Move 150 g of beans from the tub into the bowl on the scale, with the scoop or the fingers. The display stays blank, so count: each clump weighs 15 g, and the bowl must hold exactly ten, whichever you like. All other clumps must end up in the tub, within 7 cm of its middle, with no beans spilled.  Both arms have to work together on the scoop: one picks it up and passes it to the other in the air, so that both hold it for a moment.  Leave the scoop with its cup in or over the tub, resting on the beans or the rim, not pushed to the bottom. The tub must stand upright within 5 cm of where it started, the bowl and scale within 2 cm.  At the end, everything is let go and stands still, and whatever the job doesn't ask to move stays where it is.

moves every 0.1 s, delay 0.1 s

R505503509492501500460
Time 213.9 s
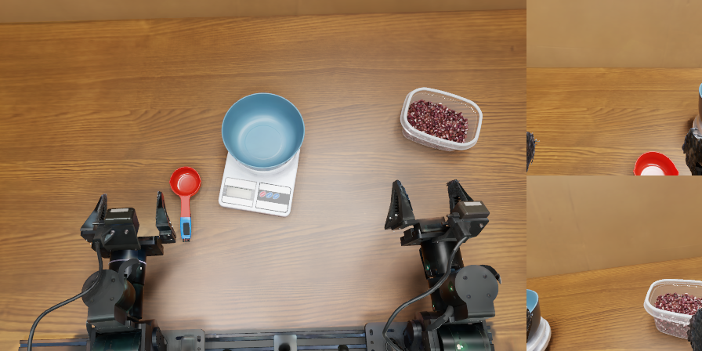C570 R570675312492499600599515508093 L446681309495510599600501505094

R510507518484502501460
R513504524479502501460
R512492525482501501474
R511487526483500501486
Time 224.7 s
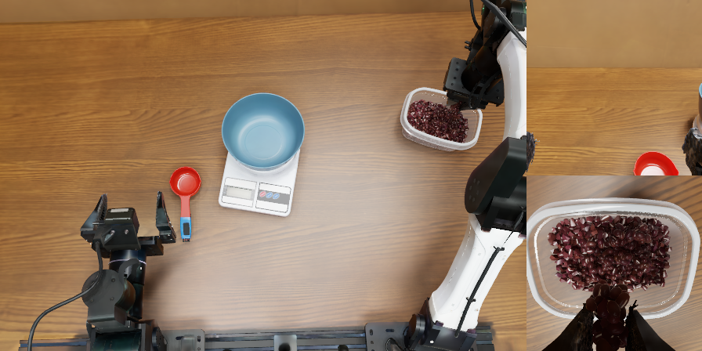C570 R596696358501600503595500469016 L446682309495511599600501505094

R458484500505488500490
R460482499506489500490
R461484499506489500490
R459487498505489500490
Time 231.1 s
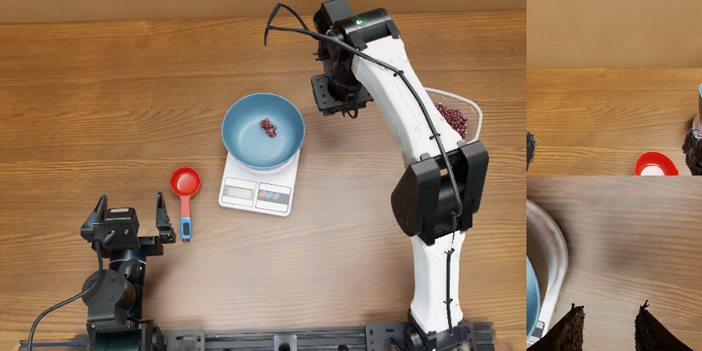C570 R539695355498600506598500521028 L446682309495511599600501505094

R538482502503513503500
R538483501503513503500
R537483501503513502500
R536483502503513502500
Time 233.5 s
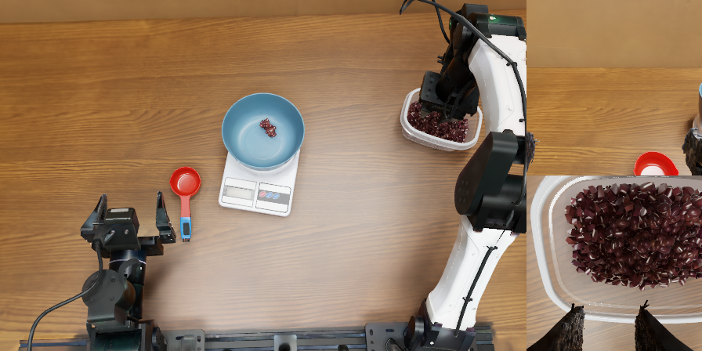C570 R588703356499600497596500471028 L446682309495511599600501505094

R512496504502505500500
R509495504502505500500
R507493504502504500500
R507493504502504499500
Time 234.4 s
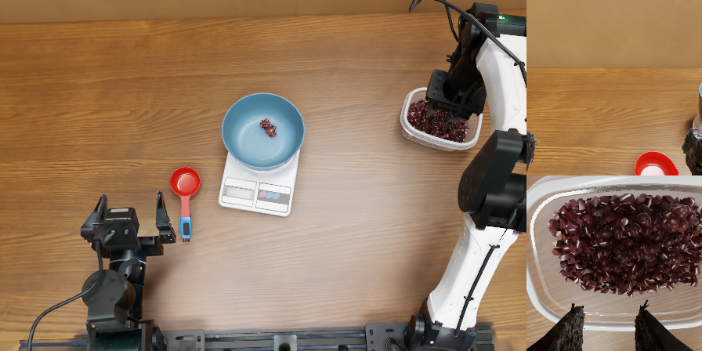C570 R592703357499600498594500466028 L446682309495511599600501505094

hold
hold
hold
hold
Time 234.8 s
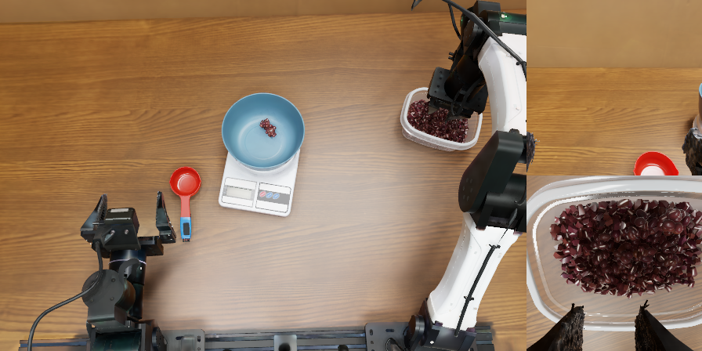C570 R592703357500600499594500465028 L446682309495511599600501505094

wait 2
R498509498498500501500
R497519497496500502500
R496528495493500502500
R495535493491500503500
R495536493493500503500
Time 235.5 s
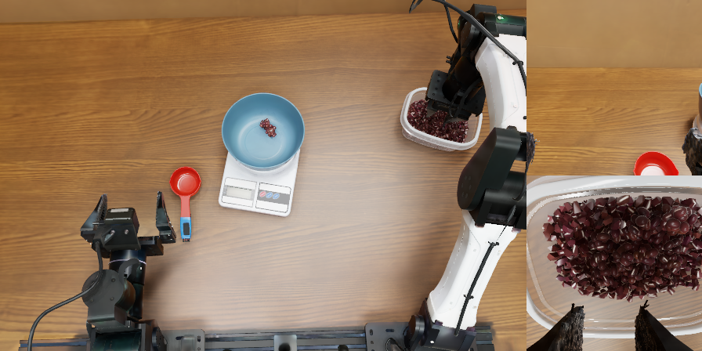C570 R592707357499600495594499465028 L446682309495511599600501505094

R495534493496499502500
R495529493498499502500
R495526492497500502500
R497524496499500501500
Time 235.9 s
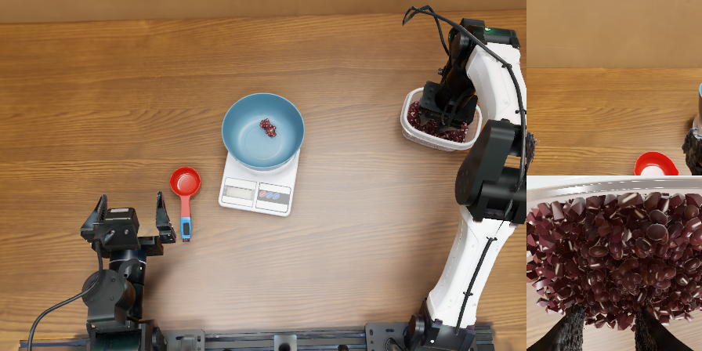C570 R592715356498600492594499465028 L446682309495511599600501505094

R500526499500499500500
R502527498500499500500
R505528496500499500500
R508524496500500500500
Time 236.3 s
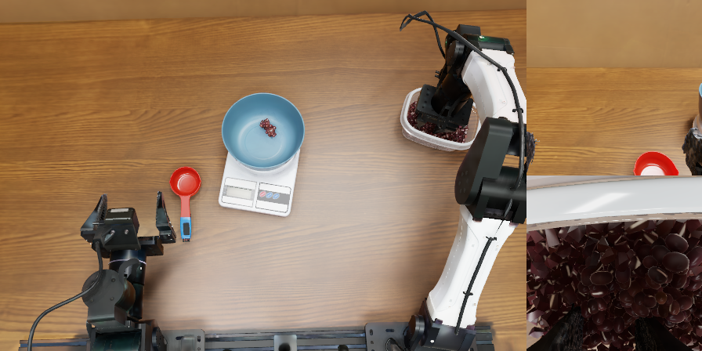C570 R592720358498600497594500465028 L446682309495511599600501505094

R509523494499499500500
R509521493499499499500
R509521493
R509517494499498499500
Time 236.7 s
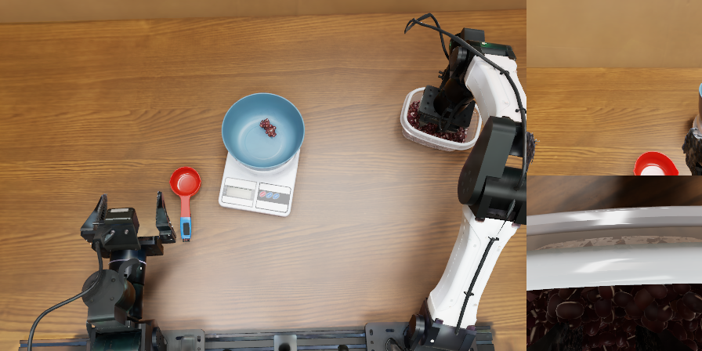C570 R594723360499600500593502464028 L446682309495511599600501505094

R511516495500499498500
R512514496500499498500
R512511497501499497500
R513509499501499496500
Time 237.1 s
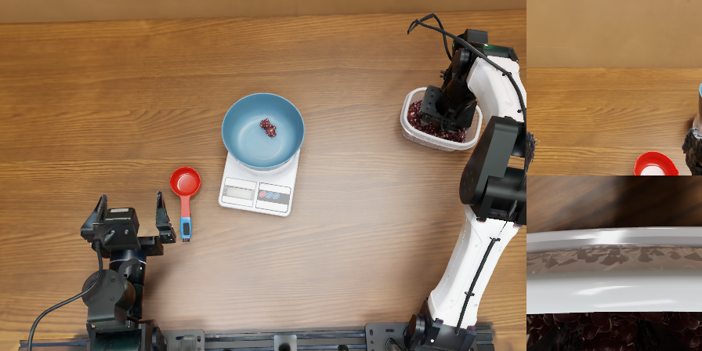C570 R595724360498600503594503465028 L446682309495511599600501505094

R513507501502499496500
R513507500502499496500
R513507500502500496500
R512507499501500496500
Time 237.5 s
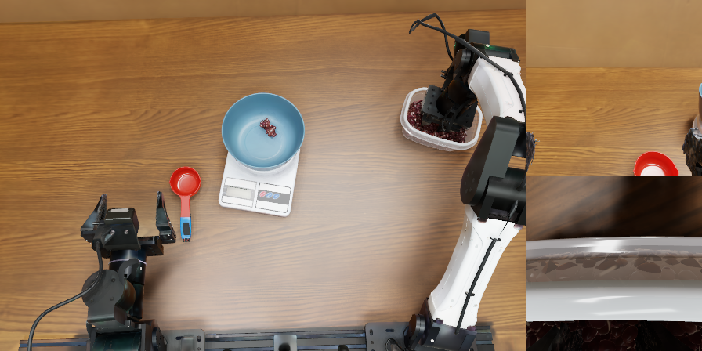C570 R596724361498600504594503466028 L446682309495511599600501505094

R512507499501500496500
R512507499501500496494
R512507499501500496494
R512507499501500495488
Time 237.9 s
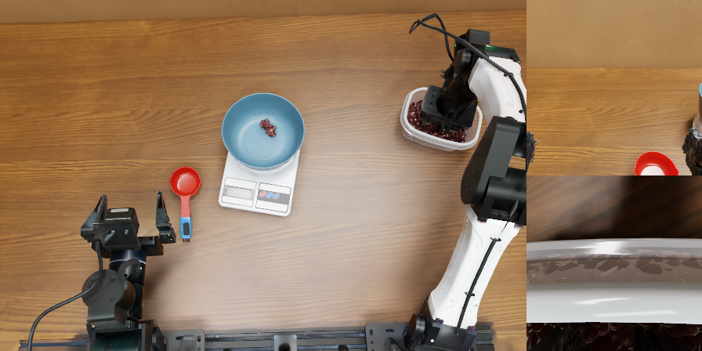C570 R596724361497600504594504466024 L446682309495511599600501505094

R512507498500500495488
R511506497500500495490
R511506497499500496490
R511506497499500496494
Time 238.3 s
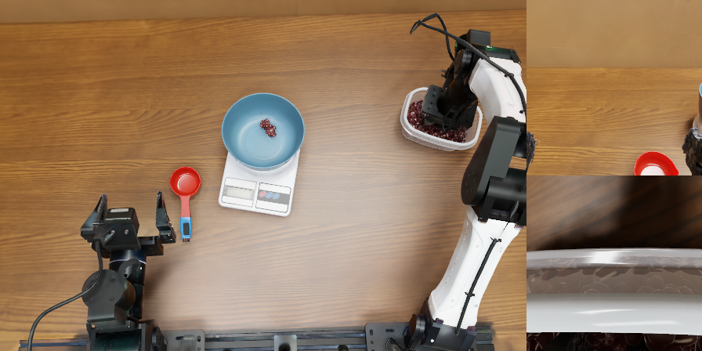C570 R596724362497600505594504466018 L446682309495511599600501505094

R510506497499500496494
R509502496499500496494
R508498495499500496504
R508487495499500496500
R508475495499500495500
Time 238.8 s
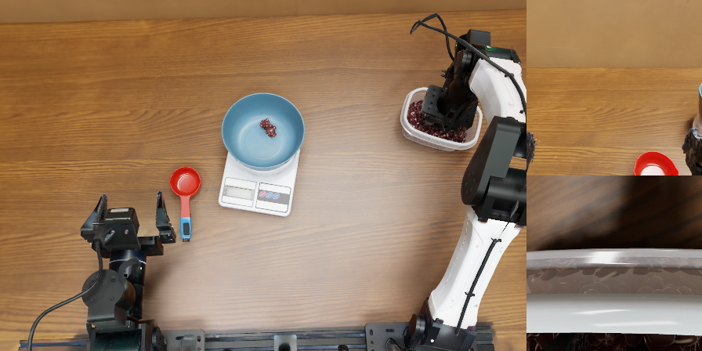C570 R596724361497600505594504466018 L446682309495511599600501505094

R508458496500500495500
R507443500503500496500
R505432504506500497500
R503425504507500497500
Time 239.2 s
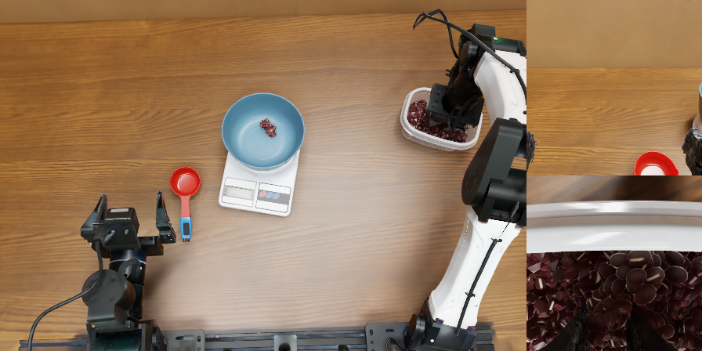C570 R597717358499600499594501465018 L446682309495511599600501505094

R501429503508500497500
R499438502508499497500
R498456501506499498500
R498470501505499499500
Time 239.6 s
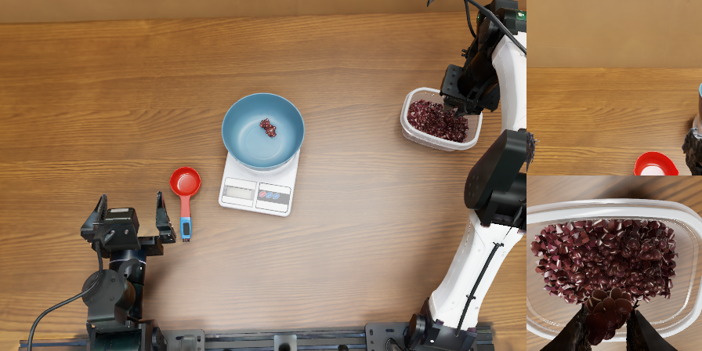C570 R598701359500600501594500465018 L446682309495511599600501505094

R498478501504499499500
R498481500504499499500
R498481500504499499500
R498482500504499499500
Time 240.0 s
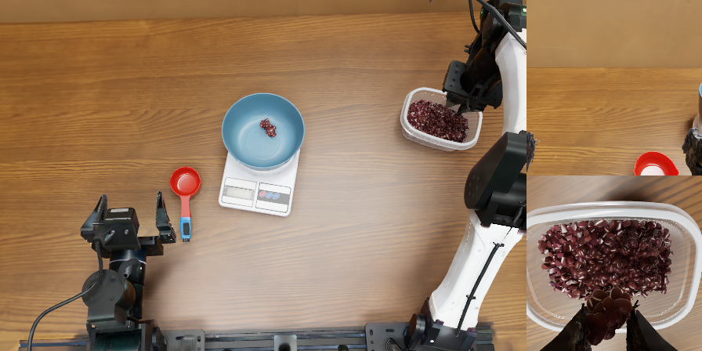C570 R598699359501600502594500465018 L446682309495511599600501505094

R498483500504499499500
R498486500503499499500
R498492500
R498498500
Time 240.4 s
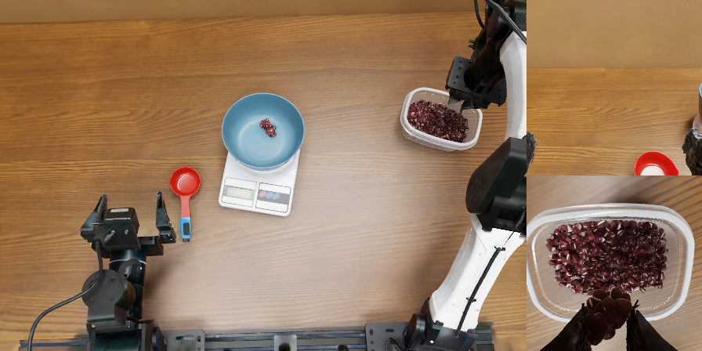C570 R598695359502600506594501465018 L446682309495511599600501505094

R499502500
R499502500
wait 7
R488500499500497500490
R476499498501494500490
R466497496501491501490
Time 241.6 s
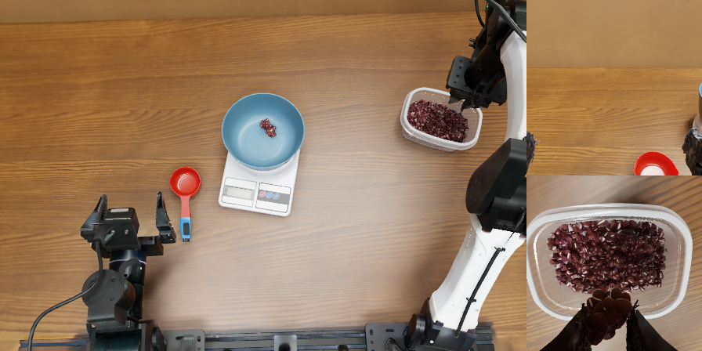C570 R597694359502600505594500466018 L446682309495511599600501505094

R461495496502490501490
R462494496502490501490
R463496496502491501490
R463497496502491501490
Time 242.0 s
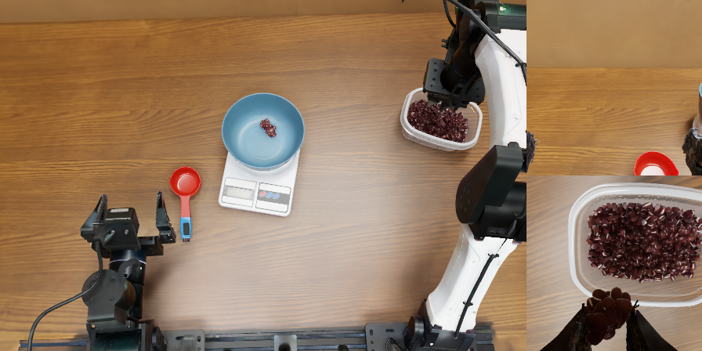C570 R586693358502600507597500477018 L446682309495511599600501505094

R463498496501491501490
R463498495501491501490
R463498495502491501490
R460498495502490502490
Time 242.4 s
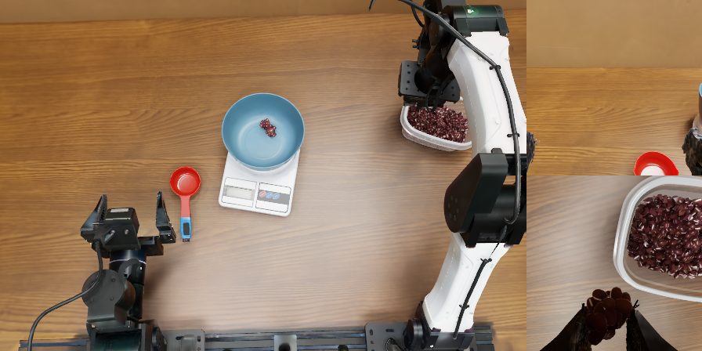C570 R574691357501600508599500487018 L446682309495511599600501505094

R457498495502490502490
R455499495502489502490
R465500495501492502490
R466500494501492501490
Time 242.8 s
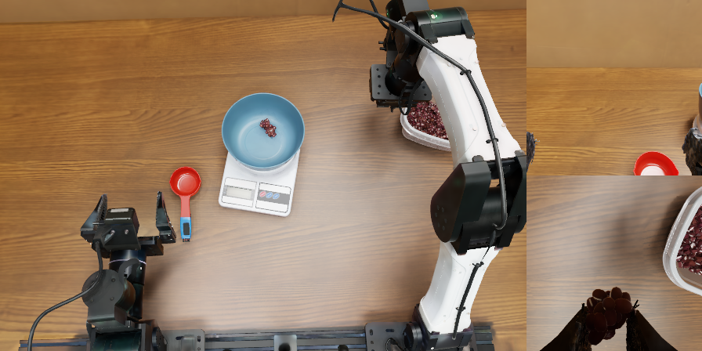C570 R560690356499599511600501500018 L446682309495511599600501505094

R463500494501491502490
R457499495502490502490
R465499496502492502490
R465499497502492502490
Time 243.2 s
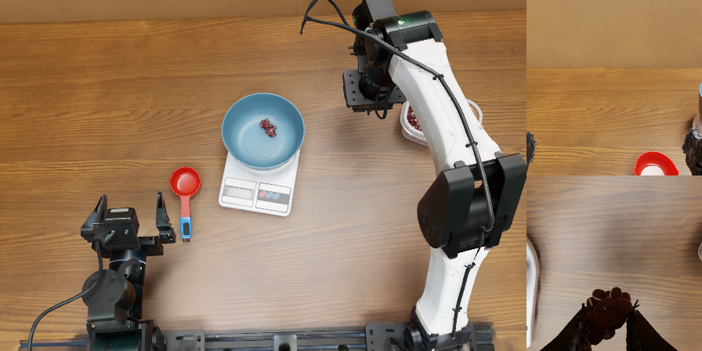C570 R548690354498599511599501511018 L446682309495511599600501505094

R462499499502491502490
R457499500503490502490
R463501501502492502490
R464507500500492501490
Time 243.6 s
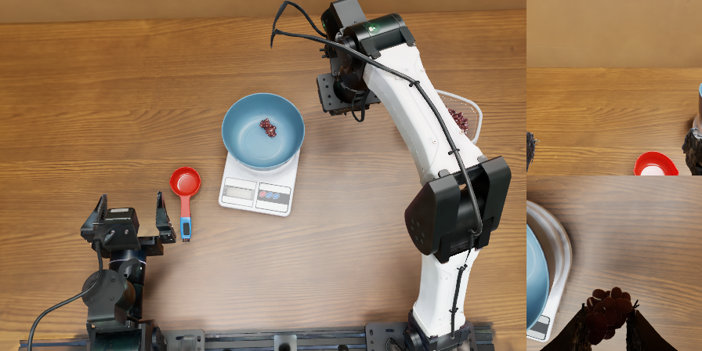C570 R536688353496599514598501521018 L446682309495511599600501505094

R462510501500491500490
R457513500499490500490
R465516497498491499490
R466516497498491499490
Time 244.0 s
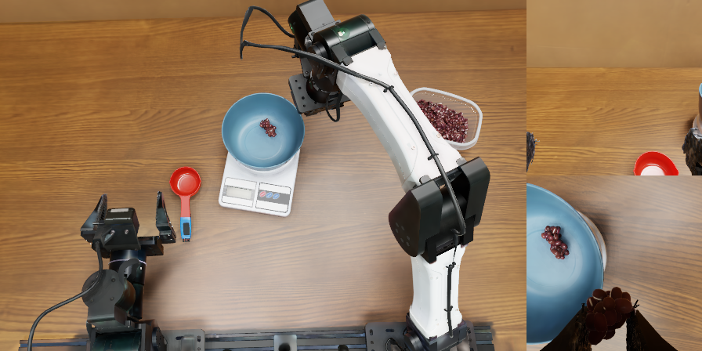C570 R524686353492598518595502532018 L446682309495511599600501505094

R464515498499491499490
R459514499501490500490
R466515497499491499490
R469519498500492499490
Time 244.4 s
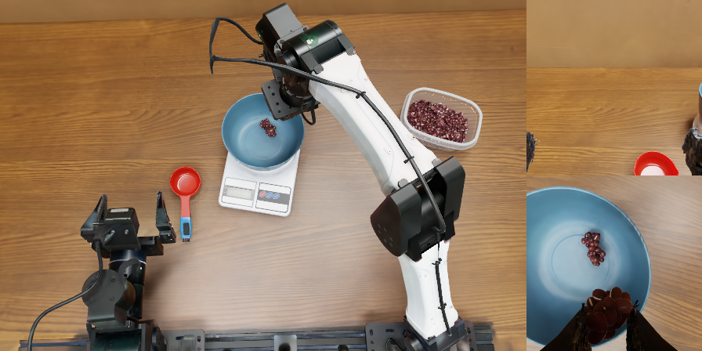C570 R512687352490598519591501541018 L446682309495511599600501505094

R470522500500492500490
R473531501499493499490
R474539500497493497490
R481546499496495497490
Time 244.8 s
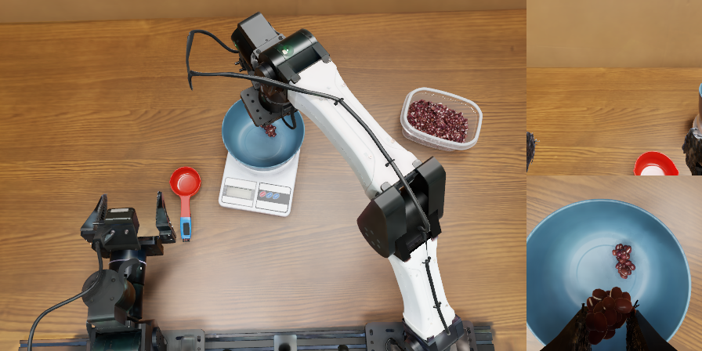C570 R504689351487597520587501549018 L446682309495511599600501505094

R487550501496497497490
R496552499496499497490
R500557496495500496490
R502554493494500495490
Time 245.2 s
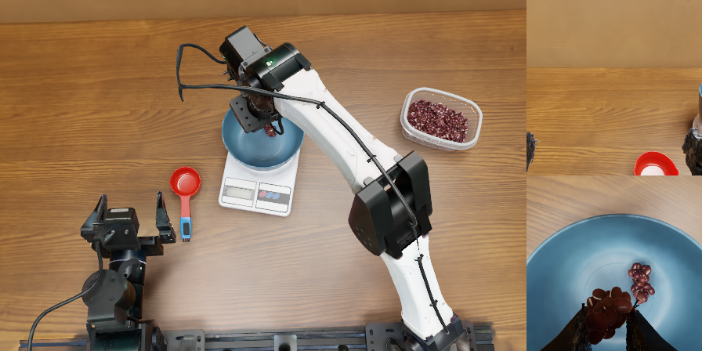C570 R499699353486597521586501551017 L446682309495511599600501505094

R502546493494500496490
R501536494495500497490
R501530494495500497490
R501527494495500497514
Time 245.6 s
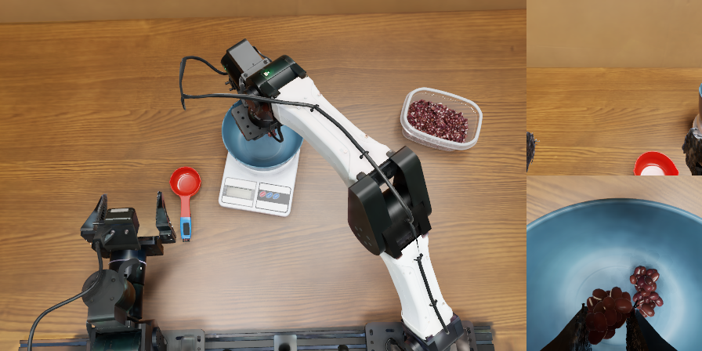C570 R499706352487597520586501551017 L446682309495511599600501505094

R500525495496500497512
R500525495496500497508
R501525495496500497500
R501522494496500497500
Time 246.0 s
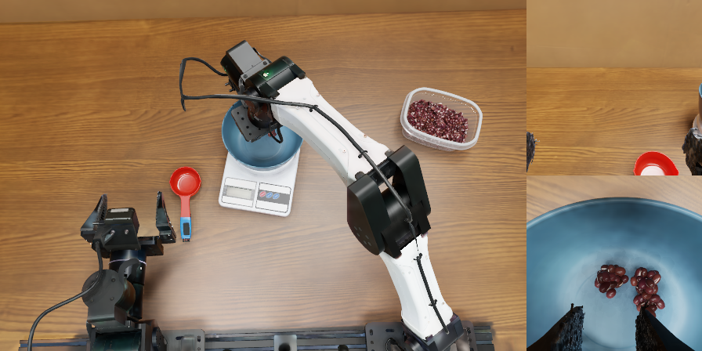C570 R499708352488597519586501552029 L446682309495511599600501505094

R501514496497500498500
R499493499
R499476500
R498464502
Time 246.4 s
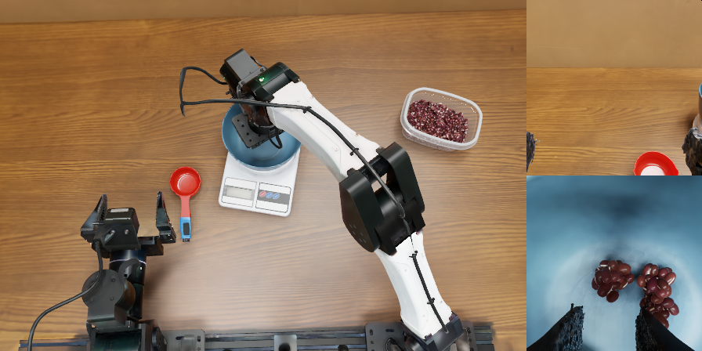C570 R500712350491599515585500552029 L446682309495511599600501505094

R496457506503500503500
R495456506505500504500
R496458505506500505500
R501458504506502505500
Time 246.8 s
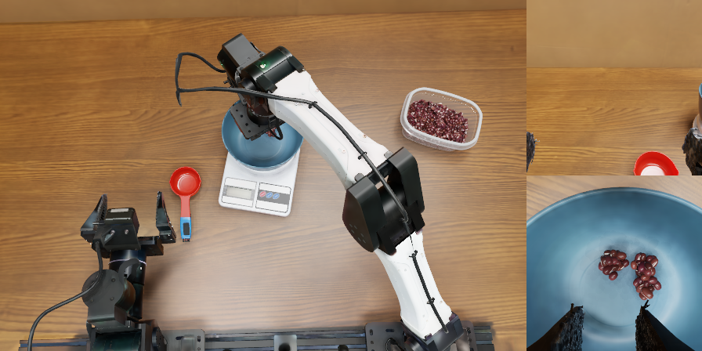C570 R500702351490598516586500552029 L446682309495511599600501505094

R506452503507504506500
R515450504506507506500
R524448504505509506500
R532454506503511504500
